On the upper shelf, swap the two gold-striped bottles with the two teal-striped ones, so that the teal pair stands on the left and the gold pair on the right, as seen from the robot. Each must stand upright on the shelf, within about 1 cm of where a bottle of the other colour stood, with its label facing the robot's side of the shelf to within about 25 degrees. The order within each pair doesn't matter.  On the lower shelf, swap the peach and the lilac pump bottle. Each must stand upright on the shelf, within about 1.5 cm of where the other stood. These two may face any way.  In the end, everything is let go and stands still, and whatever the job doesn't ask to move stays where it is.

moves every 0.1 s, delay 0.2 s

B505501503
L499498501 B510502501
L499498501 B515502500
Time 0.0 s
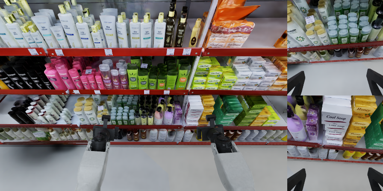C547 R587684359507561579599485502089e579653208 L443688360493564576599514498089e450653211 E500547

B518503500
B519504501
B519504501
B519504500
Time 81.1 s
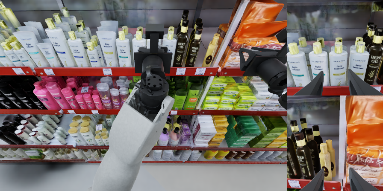C546 R581559361490500599599504510035e637622235 L503556361502501600600501498035e464643255 E500547

done
